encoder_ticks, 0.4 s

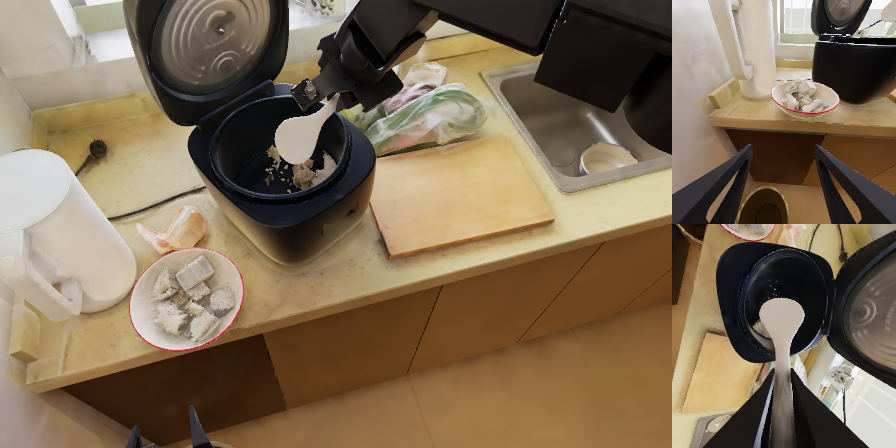R joints -100 18 99 -59 -39 61 28, 608 -71 315, 37 24 -90, 81 38 44, 16. L joints -28 1 10 119 4 -5 -15, 307 253 89, 97 7 -24, 7 -100 0, 70. Camera 113 71 773, 54 -15 -83, -27 -96 0
906,2258,3170,1378,1602,2742,2371,16,1725,2055,2161,3401,2094,1991,1878,70

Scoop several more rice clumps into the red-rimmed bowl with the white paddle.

880,2230,3223,1379,2149,2693,1815,0,1725,2055,2161,3401,2094,1991,1878,70
